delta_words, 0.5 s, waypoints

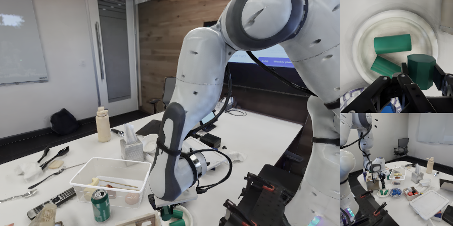R 3 588 484, 0 100 0, -97 0 -25, 38. Camera 657, 1 35 94, 100 -3 0

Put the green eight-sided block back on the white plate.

R left 6 down 40 near 2 cw 1 close 37
